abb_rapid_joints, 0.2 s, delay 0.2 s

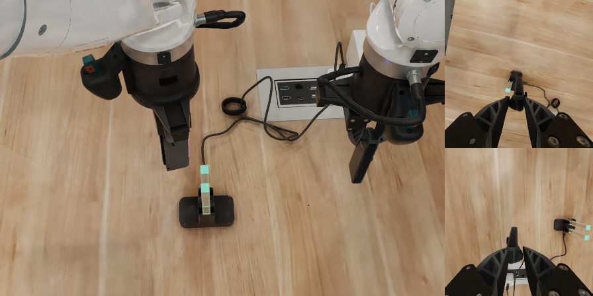R joints 26 -48 -31 -90 5 -48 71, 452 -191 230, 0 -1 -100, 1 100 -1, 21. L joints -42 -91 64 -77 84 -37 51, 464 49 236, 0 0 -100, 97 26 0, 21. Camera 79 -1 801, 53 -1 -85, -3 -100 0
T_ROB_R: MoveAbsJ [26.3,-47.8,-30.9,-90.2,5.4,-48.2,71.5], vmax, fine, tool0;
T_ROB_R: g_MoveTo 20.6;
T_ROB_L: MoveAbsJ [-42.3,-91.1,64.3,-76.9,83.9,-37.5,50.6], vmax, fine, tool0;
T_ROB_L: g_MoveTo 20.6;

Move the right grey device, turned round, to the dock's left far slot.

T_ROB_R: MoveAbsJ [27.6,-48.7,-32.8,-90.0,5.1,-49.5,69.4], vmax, fine, tool0;
T_ROB_R: g_MoveTo 0.0;
T_ROB_L: MoveAbsJ [-38.5,-98.7,62.1,-68.1,88.9,-33.4,57.4], vmax, fine, tool0;
T_ROB_L: g_MoveTo 0.0;
